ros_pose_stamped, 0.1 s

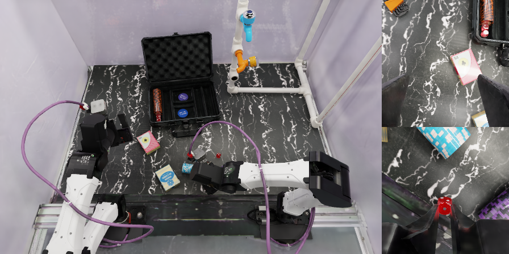R 106 -28 46, 40 30 -87, 61 -79 0, 16. L 249 302 206, 84 9 -53, 19 -97 13, 91. Camera -177 18 954, 51 2 -86, 0 -100 -2
right_pose: {position: {x: 0.1055, y: -0.0276, z: 0.0461}, orientation: {x: -0.916, y: -0.310, z: -0.243, w: 0.080}}
right_gripper: {position: 0.0162}
left_pose: {position: {x: 0.2487, y: 0.3023, z: 0.2057}, orientation: {x: 0.868, y: 0.113, z: 0.483, w: 0.010}}
left_gripper: {position: 0.0912}

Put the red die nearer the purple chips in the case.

right_pose: {position: {x: 0.1355, y: -0.0277, z: 0.1127}, orientation: {x: -0.916, y: -0.297, z: -0.259, w: 0.081}}
right_gripper: {position: 0.0000}
